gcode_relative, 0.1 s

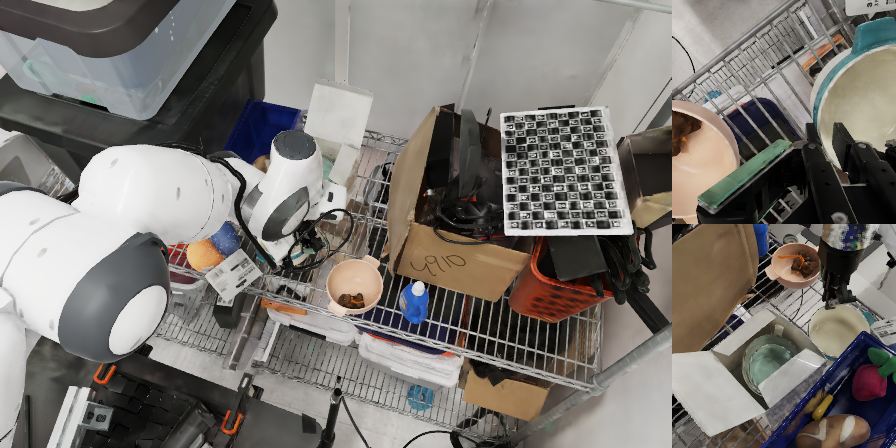R 664 -93 79, 4 4 -100, 50 86 6, 18. Camera 158 -366 1038, 51 20 -84, 37 -93 1

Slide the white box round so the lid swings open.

G91 G1 X14.2 Y3.9 Z16.1 A-0.4 B0.3 C-6.6 S18.3
